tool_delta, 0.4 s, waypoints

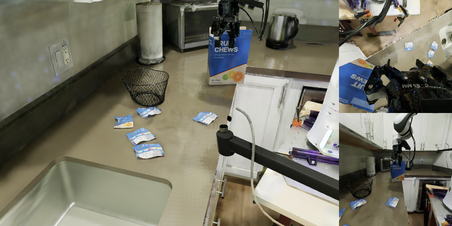R 208 313 999, -5 96 -29, -71 -24 -67, 88. Camera 540, 0 52 86, 100 0 0

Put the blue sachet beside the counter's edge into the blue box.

R513541563506490555500
